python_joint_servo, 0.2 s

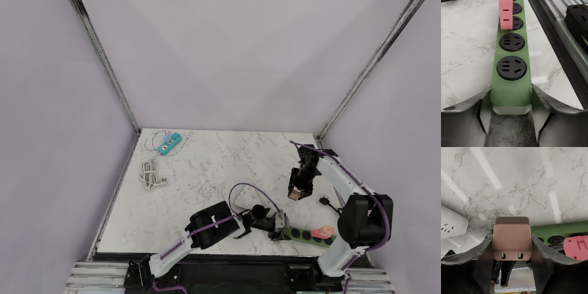R joints 2 106 85 -69 0 24, 308 -274 107, 0 2 -100, -36 -93 -2, 42. L joints -63 141 70 63 37 5, 170 -243 22, -17 -98 -11, -98 17 1, 45. Camera -41 72 876, 62 -1 -79, 2 -100 3
right.servo_j([0.029, 1.846, 1.476, -1.211, -0.006, 0.424])
right.gripper.move(0.042)
left.servo_j([-1.094, 2.463, 1.221, 1.096, 0.650, 0.086])
left.gripper.move(0.045)

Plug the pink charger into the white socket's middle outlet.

right.servo_j([0.061, 1.951, 1.628, -1.305, -0.073, 0.797])
right.gripper.move(0.000)
left.servo_j([-1.092, 2.442, 1.232, 1.103, 0.661, 0.088])
left.gripper.move(0.001)
